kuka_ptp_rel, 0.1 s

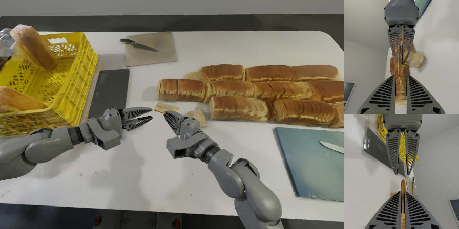R joints -72 -51 7 -111 -22 19 24, 548 -196 194, 74 58 -34, 46 -7 88, 7. L joints 18 50 63 -118 20 11 -15, 543 -122 201, 54 -77 -34, -47 6 -88, 28. Camera 235 -243 715, 52 5 -86, 4 -100 -3

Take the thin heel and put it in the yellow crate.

R: GRIP(5.2)
L: PTP_REL {A1 -0.65, A2 -1.90, A3 0.62, A4 2.05, A5 0.46, A6 -0.18, A7 0.02}
L: GRIP(30.1)
